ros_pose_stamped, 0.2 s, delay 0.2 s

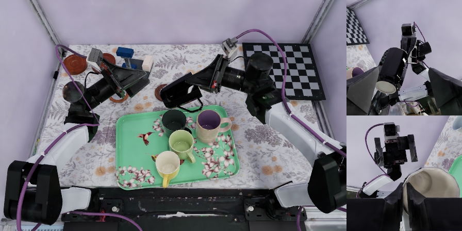R 300 -26 340, 37 93 -1, 36 -15 -92, 7. L 310 113 340, 54 -81 21, -41 -3 91, 84. Camera -182 7 948, 51 2 -86, 0 -100 -3
right_pose: {position: {x: 0.2999, y: -0.0259, z: 0.3397}, orientation: {x: -0.709, y: -0.007, z: -0.268, w: 0.653}}
right_gripper: {position: 0.0072}
left_pose: {position: {x: 0.3102, y: 0.1130, z: 0.3403}, orientation: {x: 0.623, y: 0.070, z: 0.357, w: 0.693}}
left_gripper: {position: 0.0845}

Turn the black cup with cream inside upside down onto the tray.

right_pose: {position: {x: 0.2905, y: -0.0404, z: 0.3799}, orientation: {x: -0.657, y: -0.016, z: -0.298, w: 0.692}}
right_gripper: {position: 0.0000}
left_pose: {position: {x: 0.2924, y: 0.1063, z: 0.3385}, orientation: {x: 0.597, y: 0.064, z: 0.358, w: 0.715}}
left_gripper: {position: 0.0850}
